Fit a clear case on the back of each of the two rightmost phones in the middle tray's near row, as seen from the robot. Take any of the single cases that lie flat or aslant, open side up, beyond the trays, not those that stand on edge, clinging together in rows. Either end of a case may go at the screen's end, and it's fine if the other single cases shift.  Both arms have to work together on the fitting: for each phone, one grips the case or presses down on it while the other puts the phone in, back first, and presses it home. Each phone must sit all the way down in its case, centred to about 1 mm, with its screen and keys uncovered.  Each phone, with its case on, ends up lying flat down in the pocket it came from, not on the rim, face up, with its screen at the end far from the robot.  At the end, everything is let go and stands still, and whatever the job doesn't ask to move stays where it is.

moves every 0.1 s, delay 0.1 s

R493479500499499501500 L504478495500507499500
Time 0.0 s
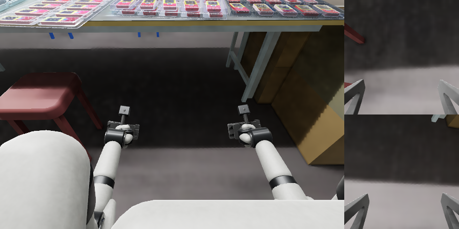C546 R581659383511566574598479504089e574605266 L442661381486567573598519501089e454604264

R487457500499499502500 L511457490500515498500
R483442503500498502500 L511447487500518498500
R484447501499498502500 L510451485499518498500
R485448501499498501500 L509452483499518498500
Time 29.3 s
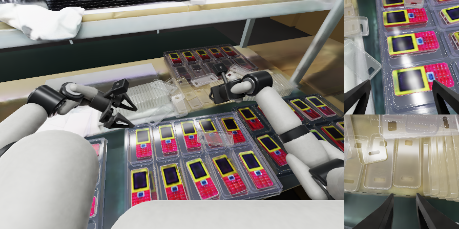C546 R544616390475572565593499537027e585586284 L470606348577564502503501400075e414568257

R495508509499503501500
R498506508500503500500
R499501506e487505501
R499500506e488505500
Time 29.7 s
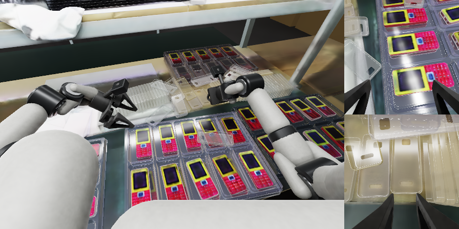C546 R543620393478573565595500533027e580588286 L470606348577564502503501400075e414568257

R496504504
R496508502
R497509503
R497505503
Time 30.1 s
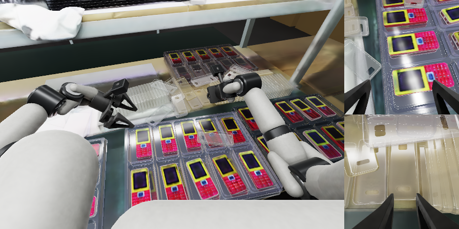C546 R543621395478572566595500531027e577589286 L470606348577564502503501400075e414568257

R497502501
R498498501
R498498501
R498498501
R499498501
hold
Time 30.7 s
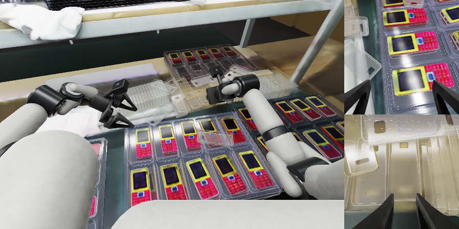C546 R543622395478573565595500532027e576589287 L470606348577564502503501400075e414568257

hold
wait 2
R498506507
R497511512
R495511511
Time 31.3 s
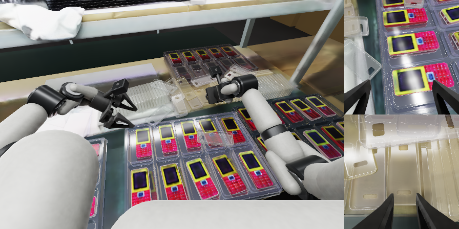C546 R542624397478572565595500532027e575588288 L470606348577564502503501400075e414568257

R496505508
R496503506
R498505505
R498507503
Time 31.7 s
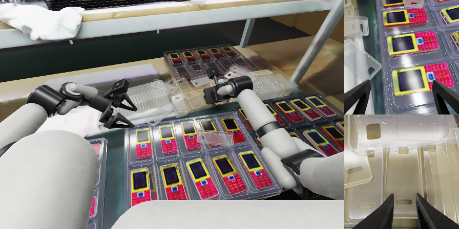C546 R541627400478572566595500532027e573586290 L470606348577564502503501400075e414568257

R498505503e494502500
R498504503e494502500
R497505502
R501508501
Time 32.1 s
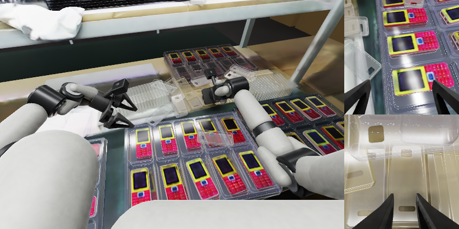C546 R540628402478572566595499532027e571586291 L470606348577564502503501400075e414568257

R502504500
hold
hold
hold
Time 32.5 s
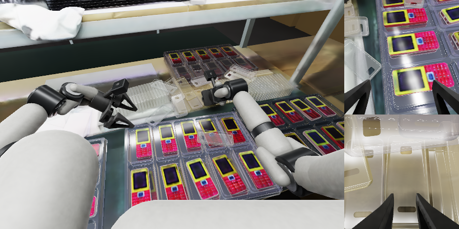C546 R540630402478573565595499532027e571586291 L470606348577564502503501400075e414568257

R501500500500500501519
R501499500500500501519
R501499500501501500511
hold
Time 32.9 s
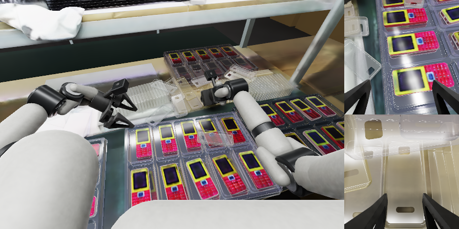C546 R540630402478572565595500532043e571586291 L470606348577564502503501400075e414568257

hold
hold
R504494490498500499500
R506487480496500498500
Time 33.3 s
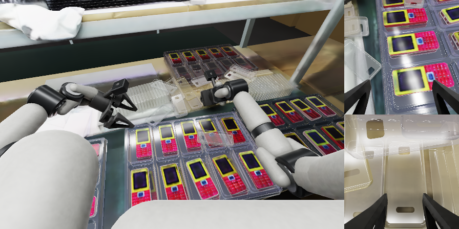C546 R540630401477572565595500532043e571587290 L470606348577564502503501400075e414568257

R509485476496501498500
R510487475495501498500
R511490475495501498500
R510488477497500498500
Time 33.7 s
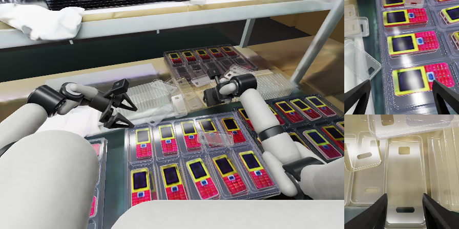C546 R542623392479576561595501532043e575590286 L470606348577564502503501400075e414568257

R509488474
R510490470500499499500
R501494467501493499500
R490498466500487499500e525502479
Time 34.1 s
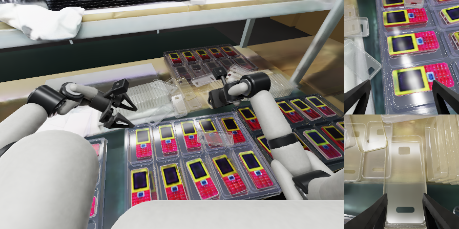C546 R544617382478576561594500534043e579593280 L470606348577564502503501400075e414568257

R488501473499487500500
R486500473499486501500
R484499470500484500500
R484499475500487500500
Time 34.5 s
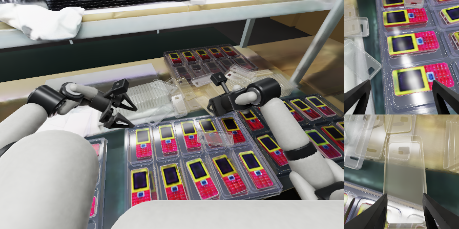C546 R540616371467576557586499551043e588592274 L470606348577564502503501400075e414568257

R485501476499486500500
R481499472500482501500e529478494
R486499478499487500500
R489498482500487499500
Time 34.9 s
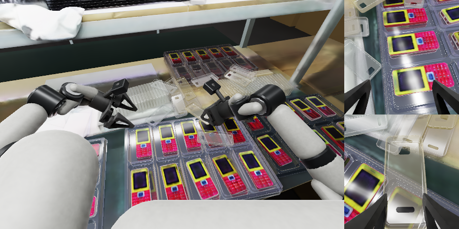C546 R533616360455575548574501568043e597587271 L470606348577564502503501400075e414568257

R480497478501482500500
R476500472501479500500
R478500475501480500500
R478499476501480500500e515471507
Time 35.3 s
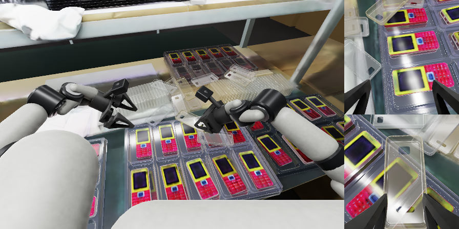C546 R524616351444574536555501583043e604580271 L470606348577564502503501400075e414568257

R477498476501480500500e511472509
R480499478501480500500
R481501479500480500500
R481502477500481500500
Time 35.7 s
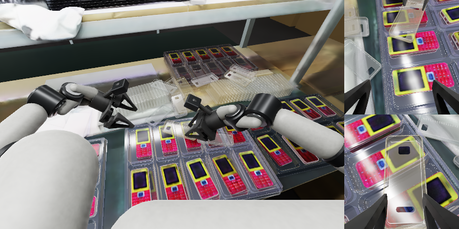C546 R514616340434573519529501596043e608571273 L470606348577564502503501400075e414568257

R484501482500484499500
R487500486500488499500e499487509
R489502491500491500500e498490509
R490503493501492500500
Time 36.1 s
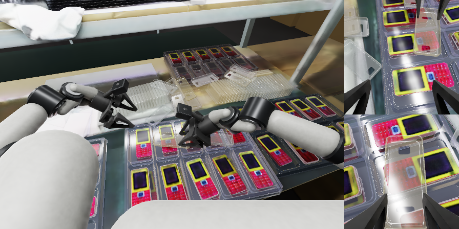C546 R507617333431573505509501600043e607568276 L470606348577564502503501400075e414568257

R492505494500493500500
R493504494499494500500
R495503496500496500500
R495504498500497500500
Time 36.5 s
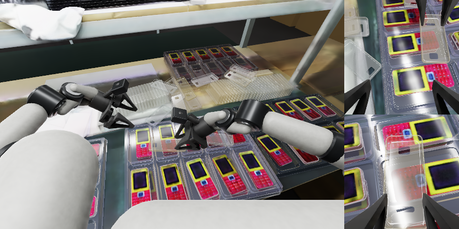C546 R504619331431572500500500600043e606568278 L470606348577564502503501400075e414568257

R496506498
R497507499499497499500
R497505498e498497504
R499503498
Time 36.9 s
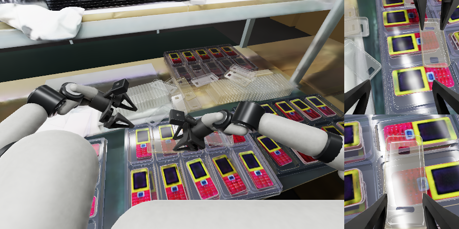C546 R503621331431572498497500600043e605568278 L470606348577564502503501400075e414568257

R501503498
R501502498500500500494
R500502498499500500494
R501502499499500500488
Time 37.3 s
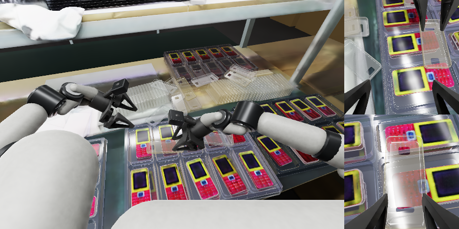C546 R502621330431572497496500600040e605568279 L470606348577564502503501400075e414568257

R501501500500500500489
R500500500500500500493
hold
hold
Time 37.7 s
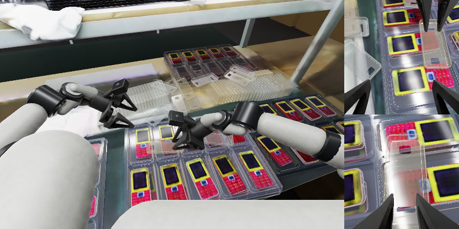C546 R502621330431572497496501600027e605567279 L470606348577564502503501400075e414568257

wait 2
R505488502500503500500
R510475504499506500500
R513478510500512499506
R514488515501517497506
R513497513500518497509
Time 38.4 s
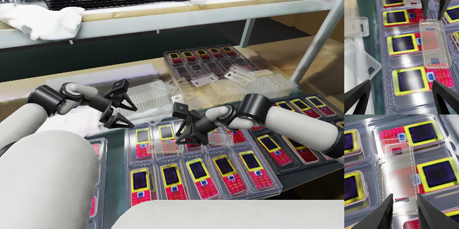C546 R506615333432573505509501600030e607566278 L470606348577564502503501400075e414568257

R511499510500518498506
R510499511500518499509e499505498 L506510504500498501500
R508498510499518499506e497506500 L513520507501497501500
R510498512499518498508 L510520507
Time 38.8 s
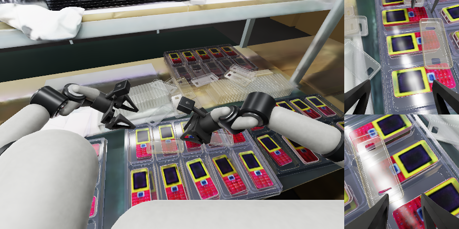C546 R511615338438575522535501594040e607569276 L472609348576565503503501400075e415569257

R510496514499519498506 L503514505
R508497510499518499509 L499507504
R507497509499517500506 L500501503
R510498507498518500508 L500499502
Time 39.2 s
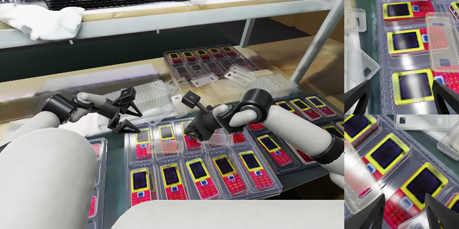C546 R517615344449578537559500581050e602577275 L474614349576565504505500400075e417572258

R511497506498518500506 L500499502
R512498500498518500507 L500499502
R515498496498518500505e437561467
R515500483498516503500
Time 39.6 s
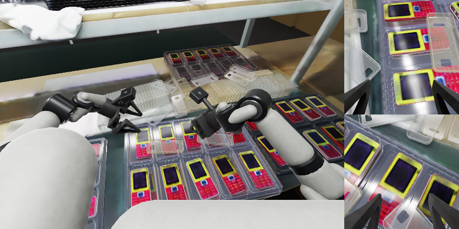C546 R524614347464580548578497562058e591592269 L474614349576565504505500400075e417572258

R520500476498513502500
R525500481497510500500
R515496488499506499500 L500496500
R517496489498505499500 L500497500
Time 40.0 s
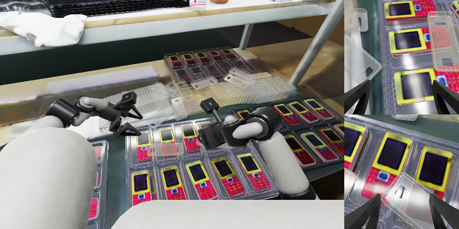C546 R529624341470581551587501549059e579607256 L472623351576565504505501400075e416577260

R513495488499505499500
R508493492501504499500 L501502499
R510495488500503500500 L501503499
R511495490500504499500 L501505499
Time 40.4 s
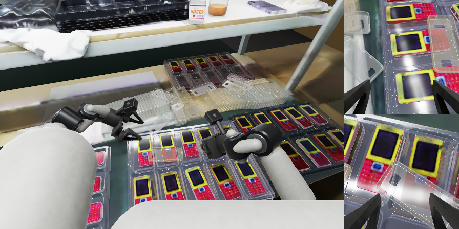C546 R526632338474581552590501543059e575606248 L464629352576565504505501400075e411579261

R516496485500505498500 L501505498
R510493489500504500500 L501503499
R514496486499505499500 L501504499
R513496489500505500500 L501504499
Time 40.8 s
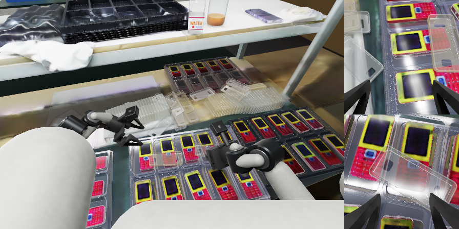C546 R538639330477582553592501538059e587604237 L472636348576565505505501400075e422582258

R513498489500504499500 L501504499
R510497491500504499500 L501505499
R508497493500503499500 L501506499
R507497496 L501504499
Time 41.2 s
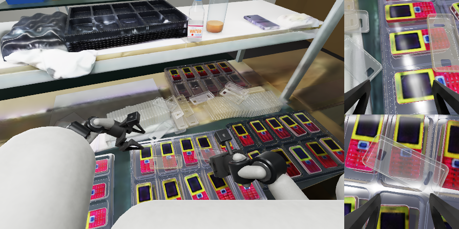C546 R541647328480582553594501534059e587606233 L471644349576565505506501400075e424587258

R505500499 L500503500
R503504499 L500504500
R502506499499501500500e489504493 L500504500
R502508498e485506491
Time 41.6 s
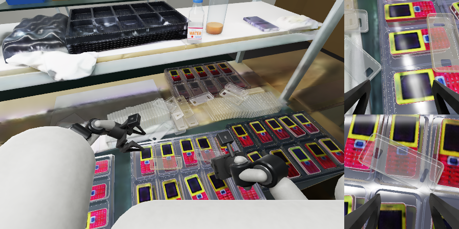C546 R543649328481582555595500533059e588606231 L472647348576565505506501400075e424588259

R498504498
hold
hold
hold
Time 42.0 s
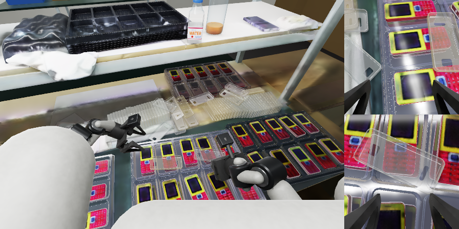C546 R543650327482582554595500532059e585607229 L472647349576565505506501400075e425588259

hold
hold
B496501500
B491501500
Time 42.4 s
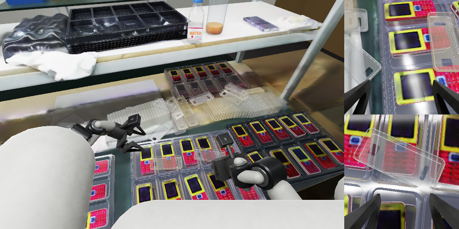C546 R543651327481582554595500532059e584607229 L472647349576565505506501400075e425588259

B487501500
B483501500
B482501500
B481501500
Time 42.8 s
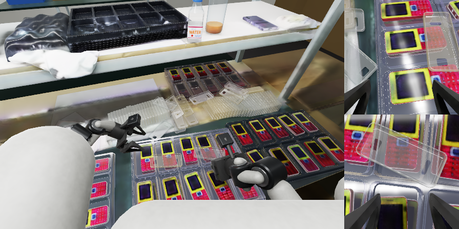C546 R543651326481582554595501532059e584607229 L472647348576565505506501400075e425588258

B481501500
B481501500
B481501500
B481501500
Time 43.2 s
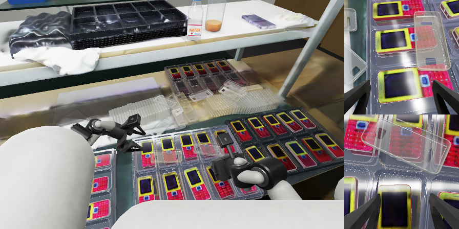C546 R544647326482582554595501531059e584604228 L472644348576565504505501400075e425584259

B481501500
B481501500
B481501500
B481500500
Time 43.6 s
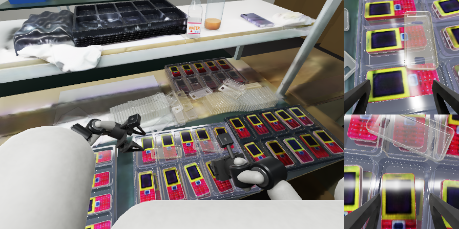C545 R544647331481582554595501532059e585604233 L472644352576565505506501400075e425584263

B481500500
B481500500
B485501500
B490501500
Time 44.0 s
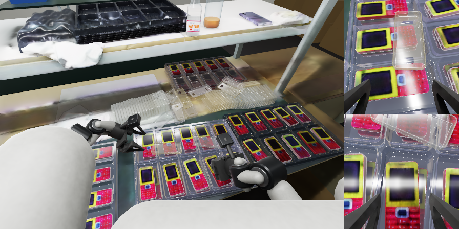C546 R543649327482582554595501531059e584605230 L472645349576565504505501400075e424586260

B495501500
hold
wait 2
R500507501 L507502499
R500514501 L515505498
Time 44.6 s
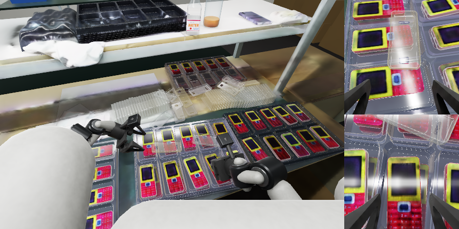C546 R544650326482582554595501530059e583606228 L472646349576565504504501400075e424587260

R500516501 L519506499
R497511500e490503494 L517503500499500499500
R498506500e487504493 L510501501
R497505498500500501500 L507502501
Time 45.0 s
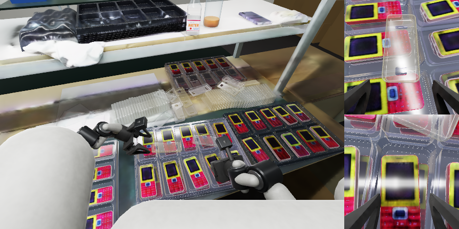C546 R544655327483582555595500531059e582606227 L478649348577564503503500400075e426588260

R498505499 L507503501
R499505500 L507503501
R499503499e493501496 L505503501
R499503498e492502495 L503504502
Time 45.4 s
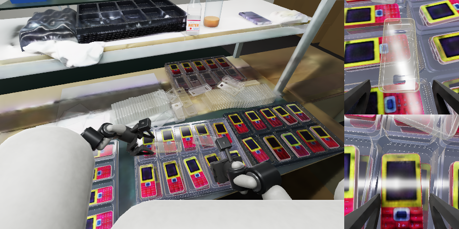C546 R544656327483581555595500530059e580607226 L482650347577564502503500400075e427590261

R498503497 L502504502
R498503496 L503504502
R499503496 L503503502
R499502497 L502501502
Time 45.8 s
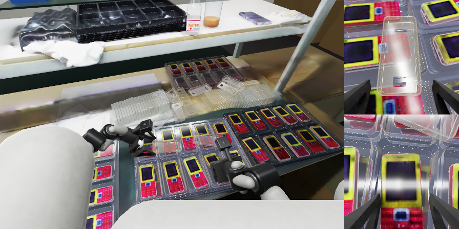C546 R544656328483581556595499530060e578608225 L483652347577564502503500400075e428590261

R500502497
R499502498 L499499502501500500494
R500502498 L500499501501500500494
R500502498 L500499501501499500488
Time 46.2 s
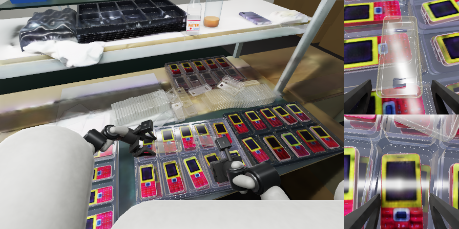C546 R544656328483581556595500530060e578608225 L483652348577564502503500400072e429591261

R499502498 L500498501500500500488
R500502498 L500498501500500500488
R499502498 L500499500500500500488
R499502498 L500499500500500500488
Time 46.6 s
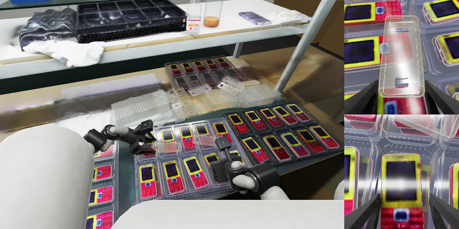C546 R544656328483581556595500530060e578608225 L483652348577564503504500400055e429591261

R499502498 L500499500500500500488
R499502498 L500499500500500500494
R499502498 L501499500500500500494
R499502498 L500499500500500500494
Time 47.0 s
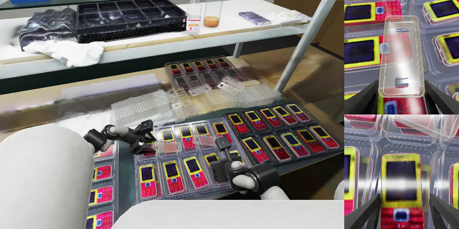C546 R544656328483581556595500530060e578608225 L483652348577564503504500400054e429591261

R499501498 L500499500500500500504
R499502498
R499502498
R499502498
R499502498
R499501498
R499502498
R500502498
R499502498
R498498497
R497494497
R497497498
R499498502
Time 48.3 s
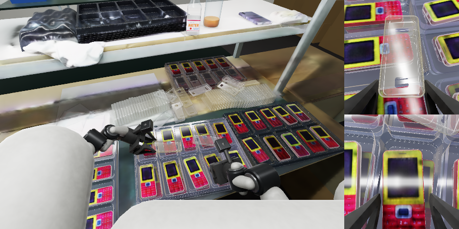C546 R543657326482583553595501531060e578608225 L483652348577564503504501400054e429591261

R500498505
R500500505
R500497505e494501499
R501495505e495501499
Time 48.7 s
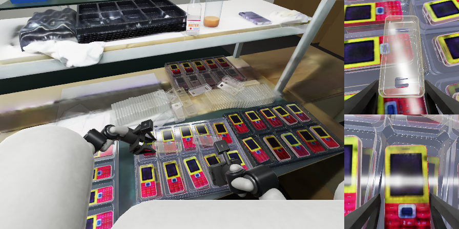C546 R543658325482583553595501531060e577608225 L483652348577564503504500400054e429591261

R500494505
R499493505
R500493505
R500493505
R500494505
R500495504
